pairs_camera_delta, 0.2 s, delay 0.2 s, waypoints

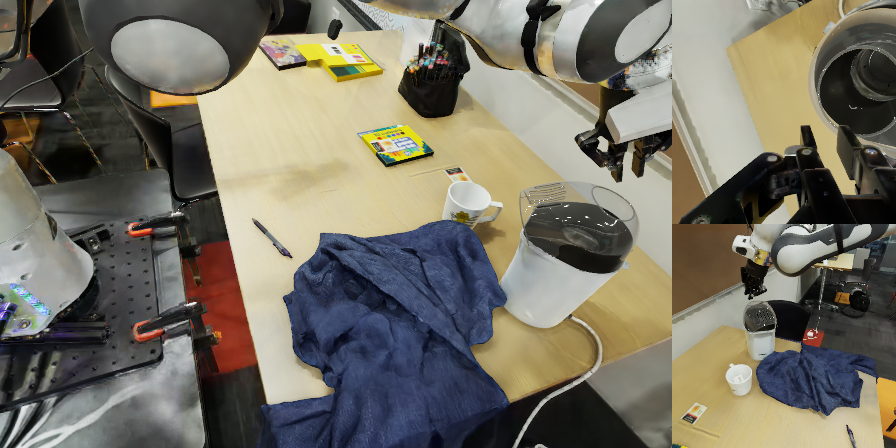R 438 -81 587, 42 64 65, -91 26 33, 23. Camera 649, 9 -68 -73

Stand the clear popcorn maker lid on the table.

position x=+0 y=+1 z=-1 rotation rx=+0.1 ry=+0.1 rz=+0.0 grip=-1
